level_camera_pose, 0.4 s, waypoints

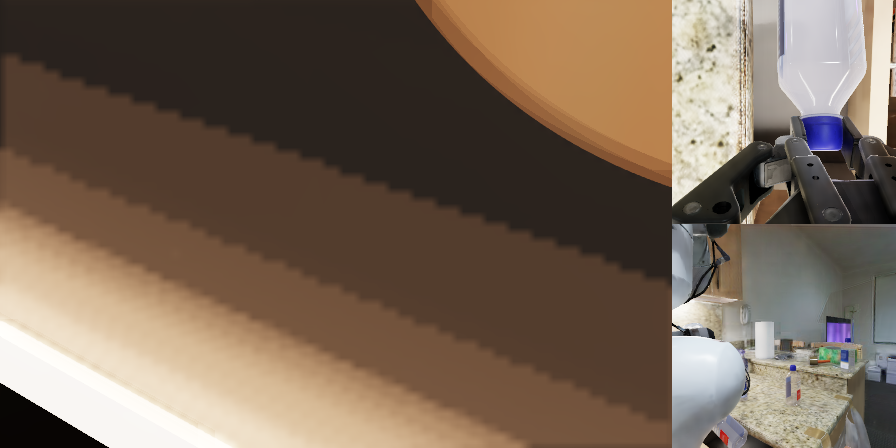R 29 708 624, 8 96 25, 86 6 -51, 30. Camera 741, 0 63 78, 100 0 0
R507677406508596525586506449030

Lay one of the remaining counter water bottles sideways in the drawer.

R507693405507596526591505458000
